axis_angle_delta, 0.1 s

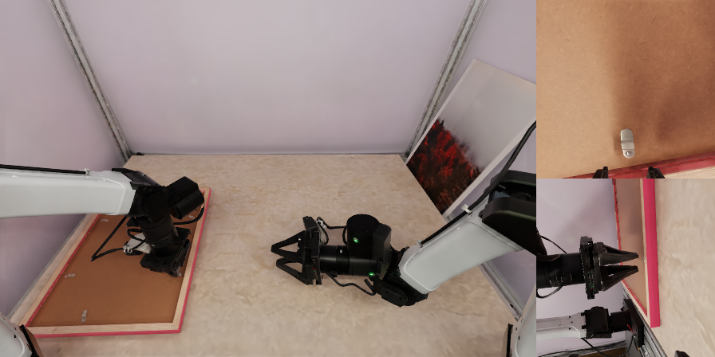R 217 -20 103, 20 96 -20, -5 -20 -98, 50. L 225 223 43, 0 1 -100, 98 -20 0, 20. Camera -86 3 579, 77 0 -64, 0 -100 0

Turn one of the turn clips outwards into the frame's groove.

right position: 0.0 0.0 0.0; gripper: 5.0
left position: 0.0 0.0 -0.5; rotation: -0.11 -0.89 -0.44 0.1; gripper: 2.0
